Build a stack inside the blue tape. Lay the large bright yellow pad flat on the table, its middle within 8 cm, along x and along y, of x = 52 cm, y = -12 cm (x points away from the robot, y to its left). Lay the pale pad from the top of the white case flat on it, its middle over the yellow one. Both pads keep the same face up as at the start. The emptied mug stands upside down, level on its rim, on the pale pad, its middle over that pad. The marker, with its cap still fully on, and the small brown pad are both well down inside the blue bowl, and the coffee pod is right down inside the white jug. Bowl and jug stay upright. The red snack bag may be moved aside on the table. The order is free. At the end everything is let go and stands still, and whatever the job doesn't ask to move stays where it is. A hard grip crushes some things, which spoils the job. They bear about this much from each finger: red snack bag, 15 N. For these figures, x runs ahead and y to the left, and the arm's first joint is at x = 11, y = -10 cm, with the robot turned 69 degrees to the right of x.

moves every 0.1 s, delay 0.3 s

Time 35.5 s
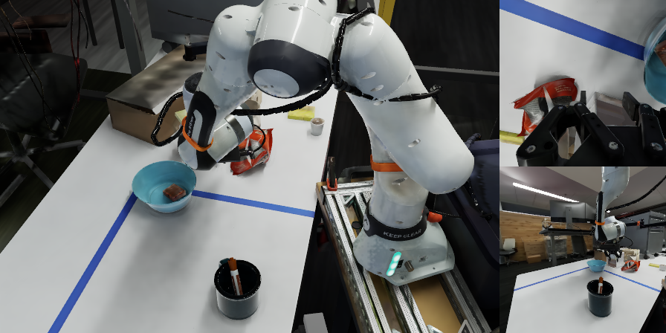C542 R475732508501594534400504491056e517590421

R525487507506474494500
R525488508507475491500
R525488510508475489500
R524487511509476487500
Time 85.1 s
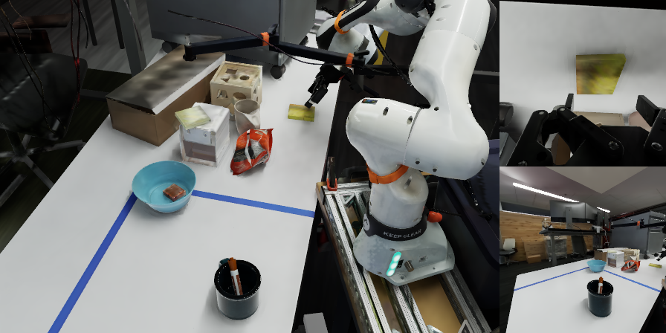C542 R547739593450586510479500402088e602614495

R496511507
R496511507
R496509508
R496509508
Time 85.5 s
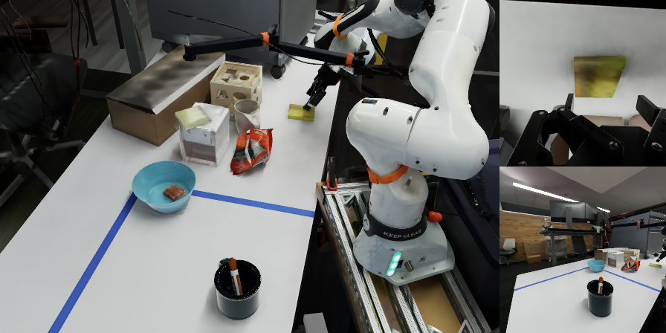C542 R546742593451587510479500402088e602615496

R496509508
R496510508
R496512508
R496513507
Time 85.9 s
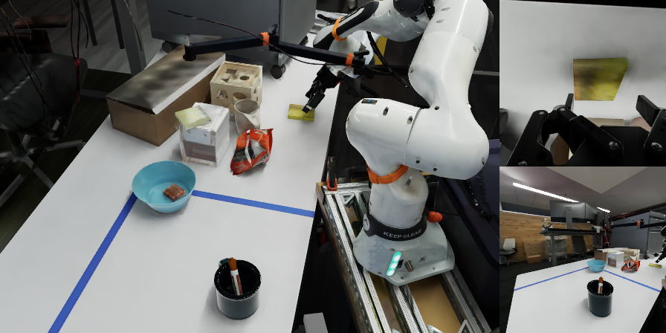C542 R545744593451586510479499402088e602617497

R497513507
R498511507e497512506
R499511508e497512506
R499512508
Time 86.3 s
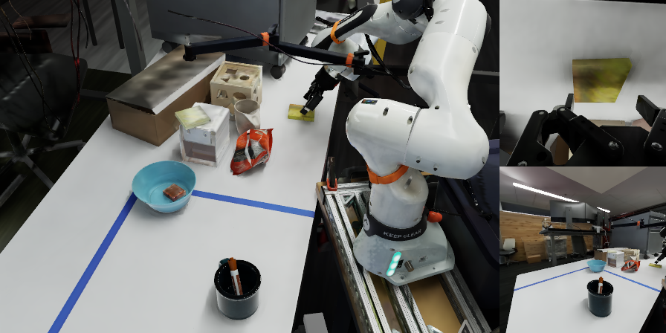C542 R543746593450586510479499402088e602619498

R497512508
R496512508
R495512508
R495512508
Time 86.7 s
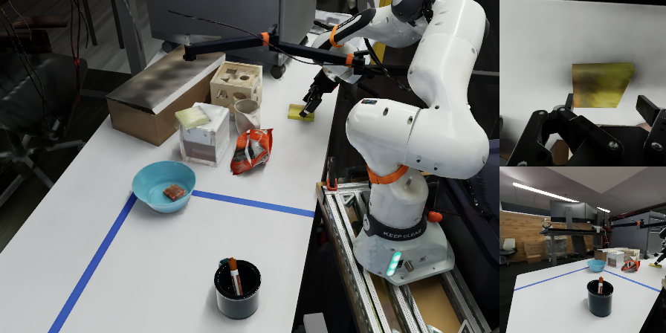C542 R543749593451587510479499402088e602621499

R496510507
R498508507
R500506507
R500505506
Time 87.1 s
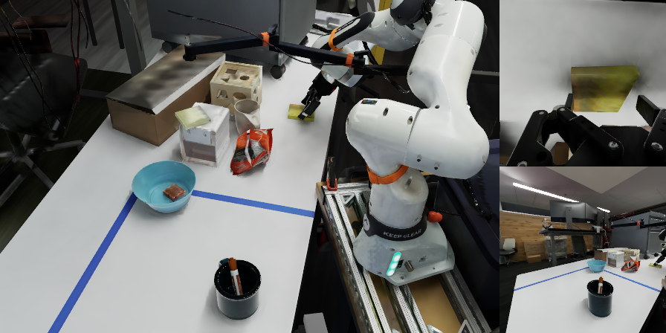C542 R542752593450586510479499402088e602624499

R500505506
R500505506
R500504505
R501503503
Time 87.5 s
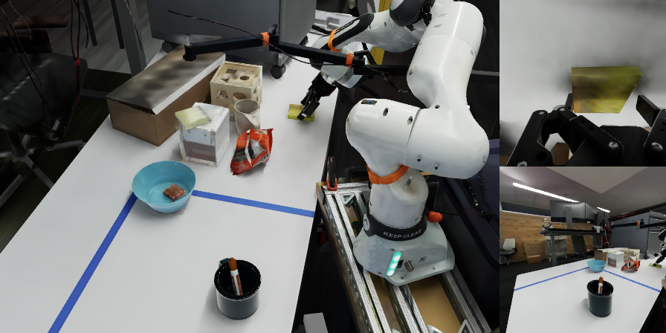C542 R541752594450586510479499402088e602625500

R501501502
hold
hold
R501499498
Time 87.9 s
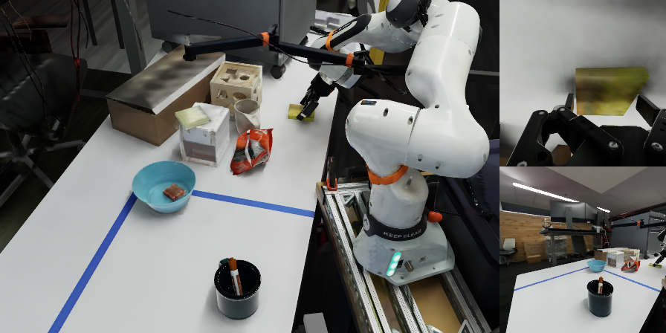C542 R541753595451587511479500402088e600626500

R500499498
R500499497
R500499497
R500499498
R500499497
R500499497
R500499498
R500499498
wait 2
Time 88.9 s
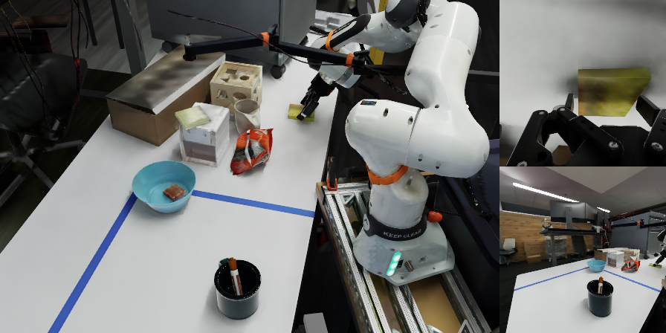C542 R541754596452587511479500402088e600626501

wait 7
R499499499500500501460
R499499499500500501460
R499499499500500501460
R499499499500500500460
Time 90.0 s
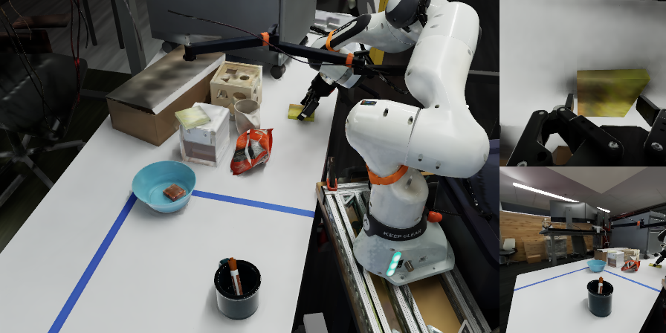C542 R542754595451587510479500402086e600626501

R499499499500500500460
R499499500500500500460
hold
hold
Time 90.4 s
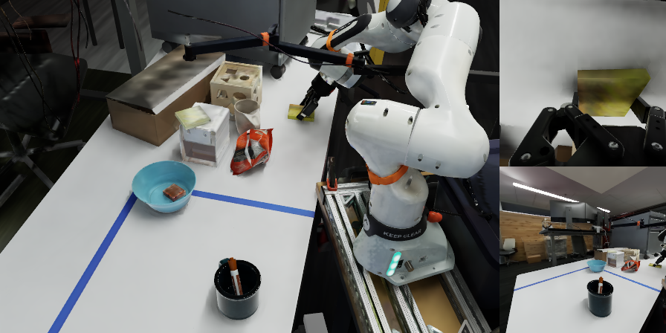C542 R541753595451587510479500402074e600626500

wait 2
R500485500
R500471500
R501459497499502499490
R503452493497504499490
R504451487495507498490
R504452482494509497490
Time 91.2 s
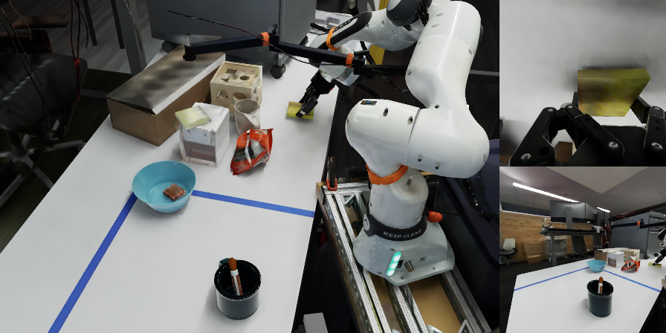C542 R541750596451586511479500402074e600623500

R504454479493511496490
R504454477493512496490
R505454477493512496490e492454473
R506454477493513496490e492456471
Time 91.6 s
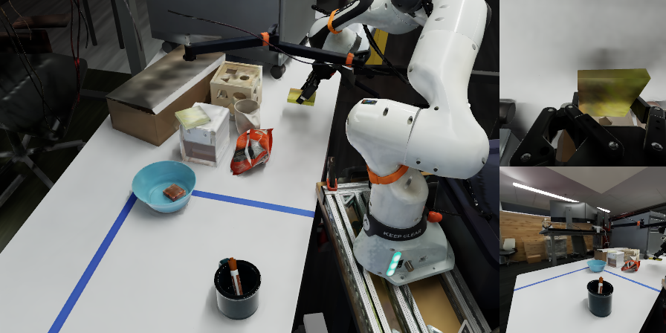C542 R541735595452587511472497404074e599612495

R507448475492515495490
R508442472492518495490
R507437469492520494490
R506433466492521493490
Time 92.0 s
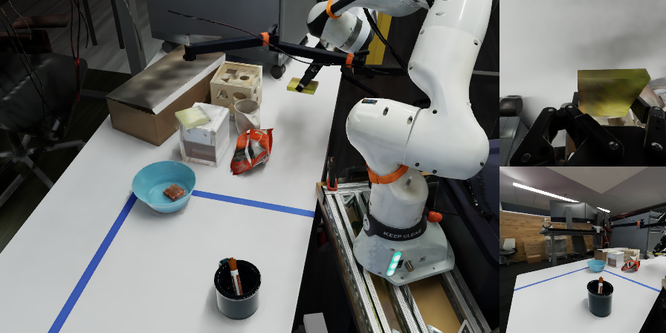C542 R541722590455589511460491409074e596599488

R506433463492522493490
R506433462493523493490
R507435461494524493490
R508437460495525492490
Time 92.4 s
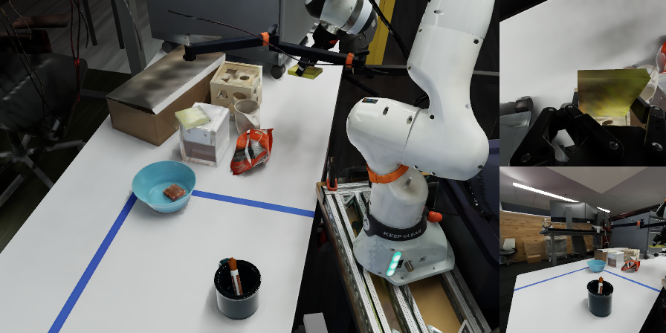C542 R541704583461591511443485419074e590585476

R508438458496526492490
R507438458497526492490
R506441456498527493490
R505443454499528493490
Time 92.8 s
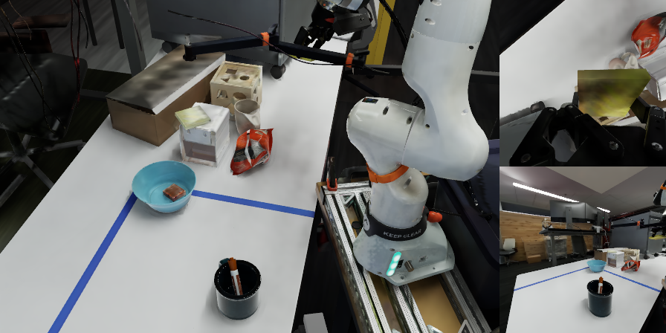C542 R540684573468594513425484436074e579573458

R503449452501528493490
R501454450502529493490e439509414
R499463451504527493490e443516417
R499469452505526493490
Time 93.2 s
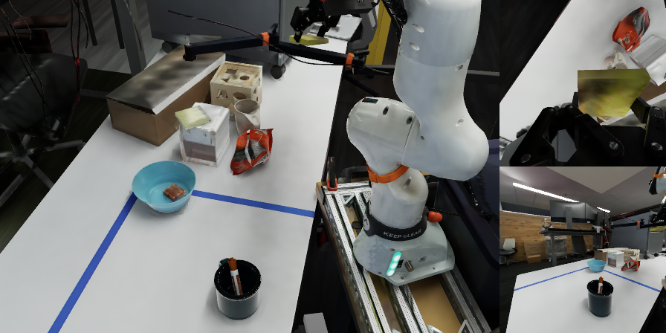C542 R539667561477596517410486458074e565568437

R503478462504521494490
R501483462505521495490
R498486461506521496490
R496489466506518497490
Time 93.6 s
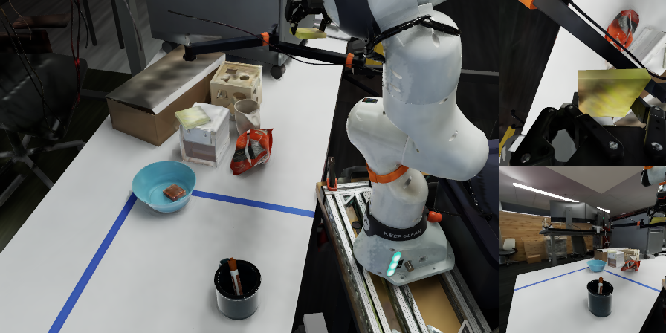C542 R537656547487597523402492482074e551571415

R494492463507518497490
R492494460508520497490
R493496464507518498490
R492501463507518497490
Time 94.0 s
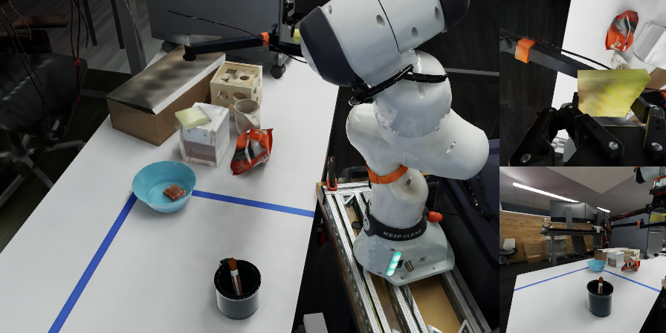C542 R535652536496596528400496500074e542578398

R491506462507519498490
R491508465507518498490
R490513466507518498490
R489516466506518498490
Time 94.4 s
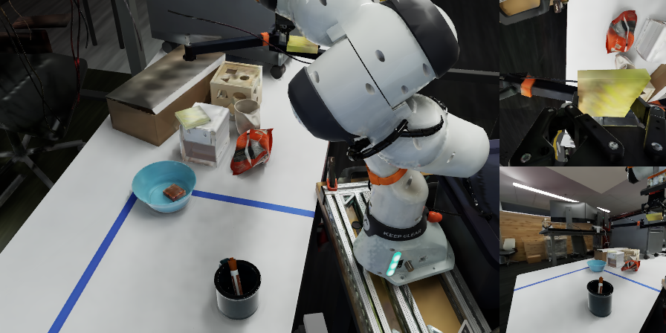C542 R532653524503594533402497518074e538589383

R488519467506517498490
R487523469505516499490
R486526471505516499490e509533473
R486527474504515499490
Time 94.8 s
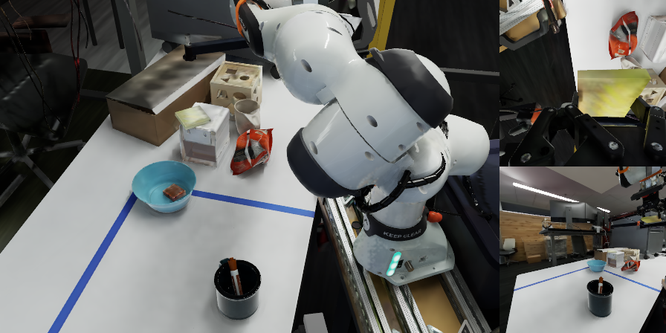C542 R528658513511593535406498535074e536602371

R486530475504514499490
R484532476503513500490
R485532478502512500490
R484533478502512500490
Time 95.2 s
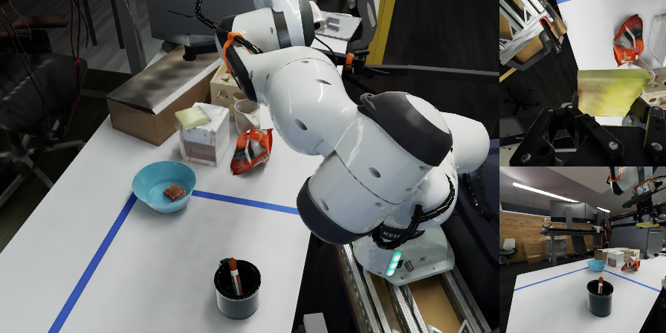C542 R524667504519591536413499549074e538612362

R483534479502512500490
R483534479502511500490
R483535479502511500490
R482536479502511500490
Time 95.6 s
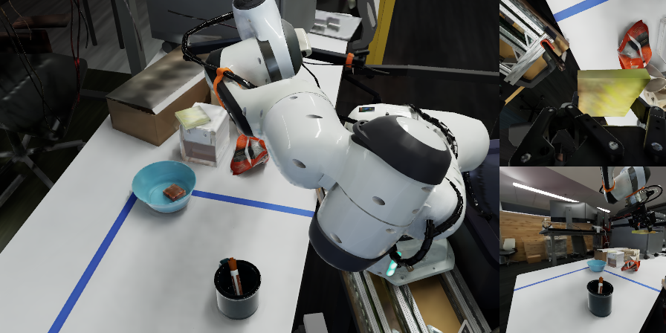C542 R521679496524591535420499560074e540619358

R481535479502511499490
R480536480501511499490e499501500
R478536480501510499490e496499502
R477536480500510500490
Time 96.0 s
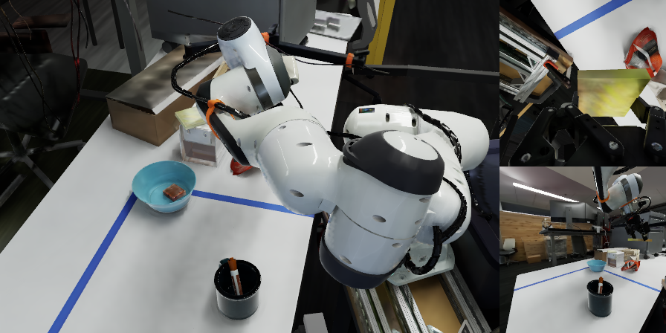C542 R517690490529590533428499569074e541623356

R476538480500510501490
R475540480499510501490
R476540481499510500490
R475541482498510500490
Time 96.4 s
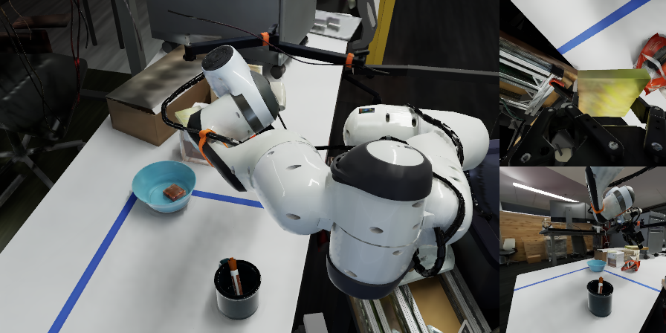C542 R514702484535588531435498576074e540626355

R475542482498510500490e479491515
R475541483498510501490e478490516
R474542482498510501490
R473543481498510501490
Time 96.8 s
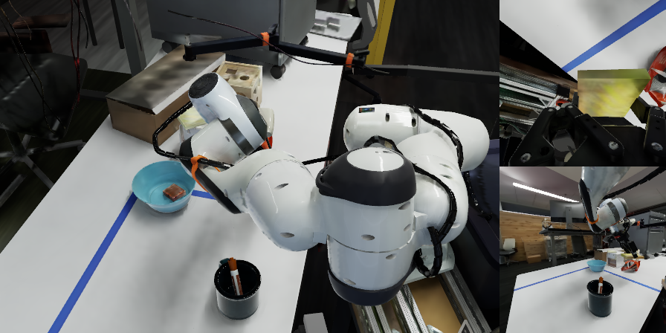C542 R510714479539587529443498582074e538630355

R472542481498509502490
R472542481498509502490
R473542482498509502490e476495518
R475539485499508501490e477496518
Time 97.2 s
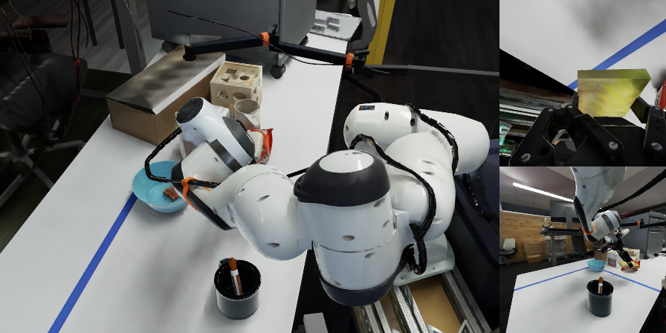C542 R507727474544586525451499587074e533632358

R477528489499506501490
R479524494499503503490
R481521497500501503490
R483520499500500504490
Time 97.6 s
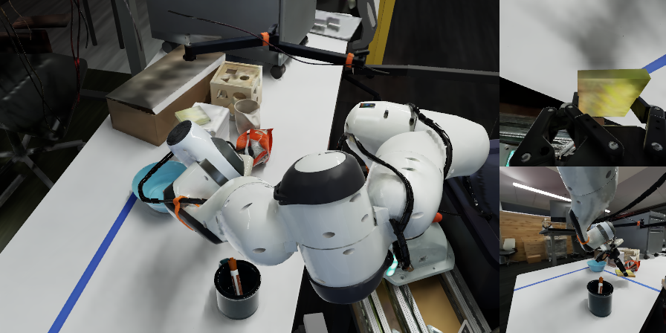C542 R503740469548586520459501591074e528635360

R484519500501500503490
R485516501501500503490
R485513502501500503490
R485511503501499503490
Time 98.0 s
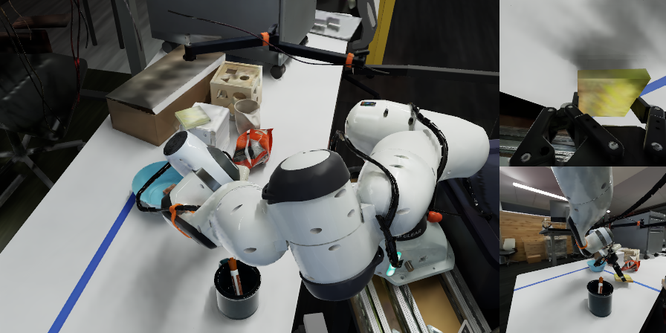C542 R502746467548586518462502592074e525636363

R484510503502499503490
R484511503502499503490
R484510502502499504490e492495507
R485507502501499504490e493493507
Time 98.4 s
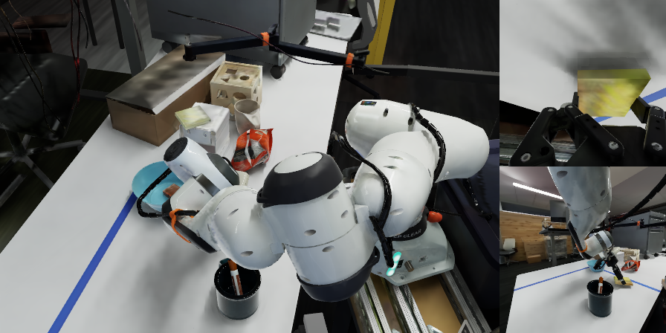C542 R502750467549586517463503593074e524638363

R485504502501499503490
R485501502501499503490
R485500501501499504490
R485500501501499504490
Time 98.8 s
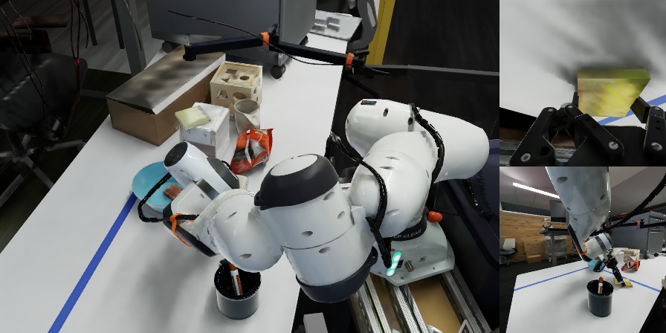C542 R502753467549585518462502593074e523639364

R486500501501499503490
R488500499
R492500498
R496500498
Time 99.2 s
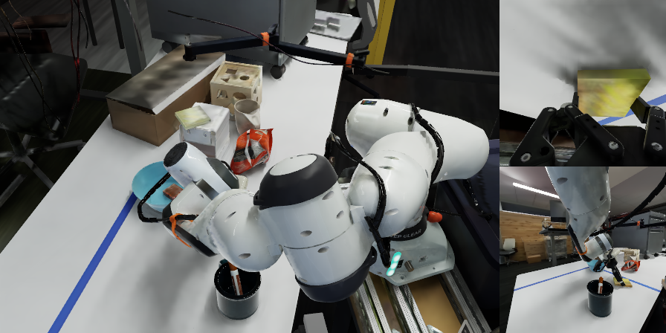C542 R501753468548586519462500592074e523639364

R499499497
R501499497
R501498497
R502498499
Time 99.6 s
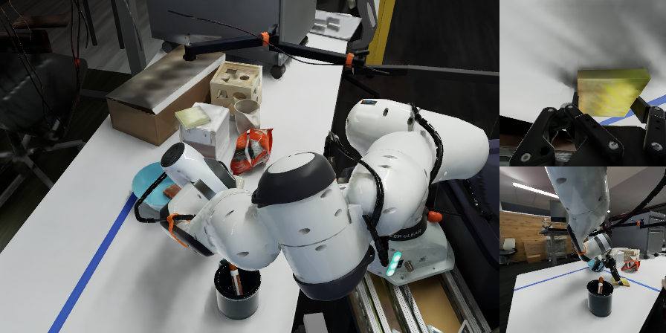C542 R498753468546586520461499592074e522639365

R503498500
R503499501
R503499501
R502500501
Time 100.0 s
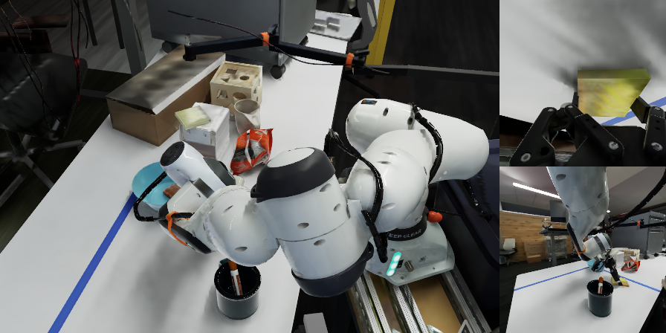C542 R498753467546587519462500592074e522637365

hold
hold
hold
hold
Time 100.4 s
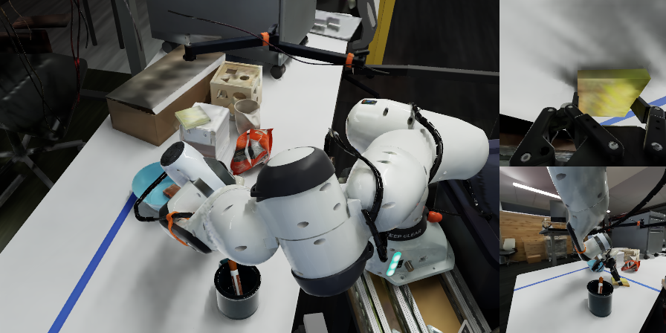C542 R498753467546587519462500592074e522637365

R500499500500500500514
R500500500500500500514
R500500500500500500514
R500500500500500500508
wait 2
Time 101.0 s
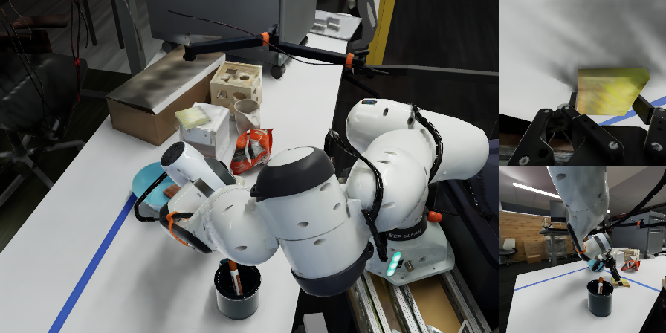C542 R498753467546587519462500592084e522637365

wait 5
R497486499
R495472498
R493462490499496501500
R493458479497493501500
R496462465495486500500e537462482
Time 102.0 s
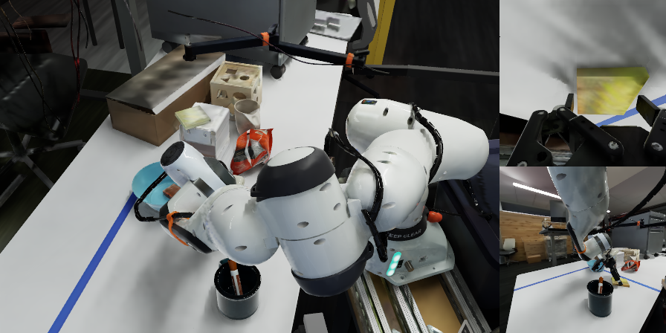C542 R498752468546586520461500592088e522636365

R499468456494480499500e546461479
R502474452493476499500
R502476454493473499500
R502477457494472499500
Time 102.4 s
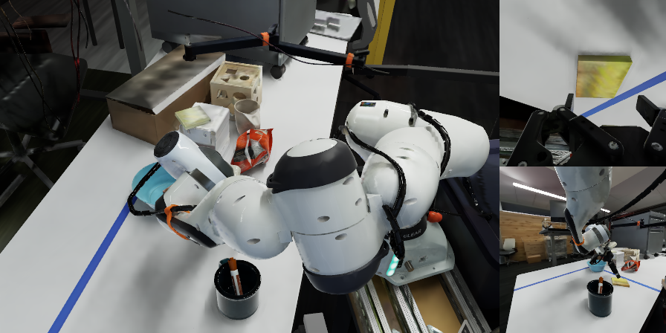C542 R494741465544587524454498589088e528630362

R501478460494472500500
R501478461494472500500
R500478462494472500500
R500478463494472500500e552464502
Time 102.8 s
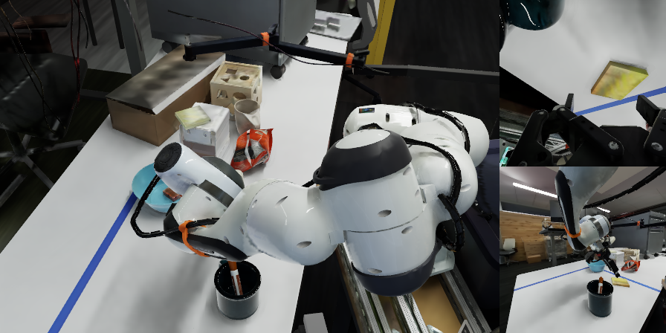C542 R494735451538587531433503574088e543622355

R499478463494472500500e551463506
R500479462493472501500
R500479461492472501500
R500480462492472501500
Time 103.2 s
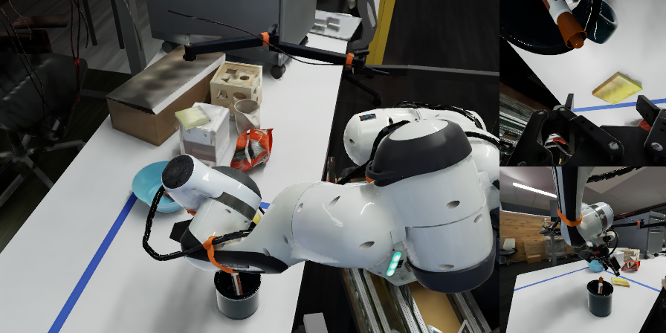C542 R494729440529588537415506553088e559615353

R500480463493472501500
R500480463494472502500
R499479464494472502500
R499480464494472502500e546474524
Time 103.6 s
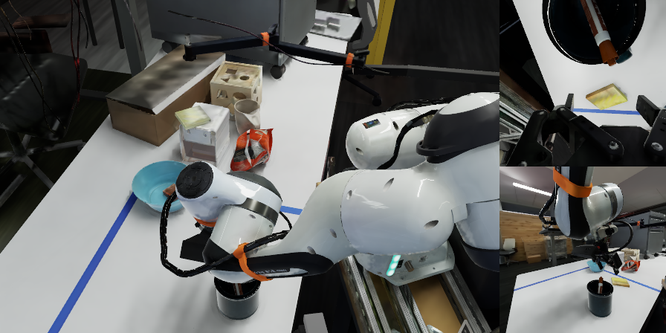C542 R493724429518590539404507528088e574607355

R498480465494472503500
R499485474495480502500
R499487476495481502500
R497488479496482502500
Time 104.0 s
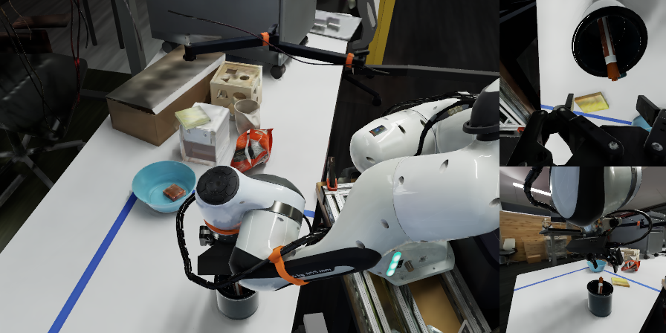C542 R493719419505592539400505501088e587602359

R496488479496482503500
R496490482496486502500
R497496486497490502500
R496501490497492502500
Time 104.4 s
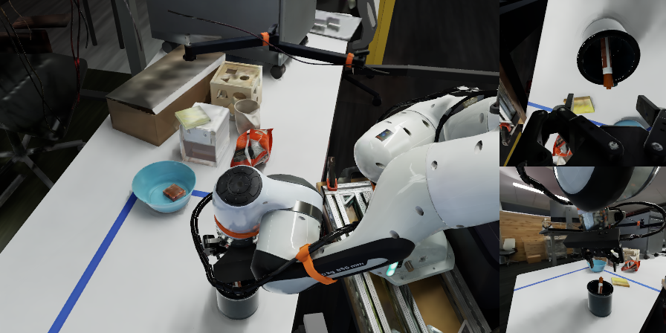C542 R493716413497593537402503483088e596598364

R495504492497494502500
R495507492497494501500
R495509491496495501500
R493509491496495501500
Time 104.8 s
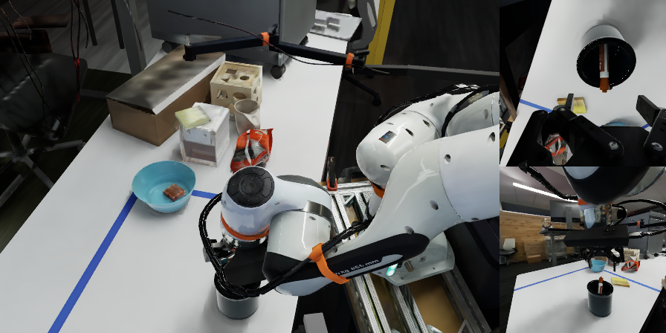C542 R493716411493593536403502475088e599596366

R493507492497496502500e495502496
R493503493497497501500e497503496
R493501494497497501500
R492499494497498502500
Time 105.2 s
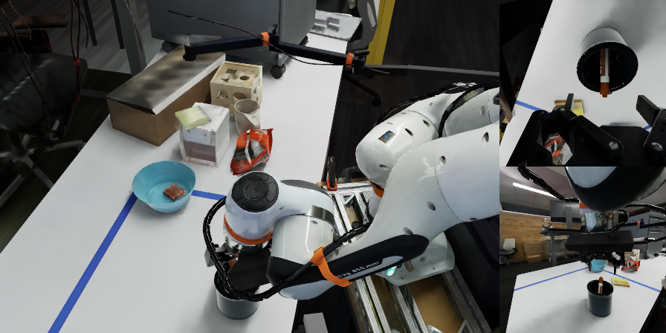C542 R494718410491593535404502471088e597595367

R492498494498498502500
R492498494498498502500
R493498495
R494498496
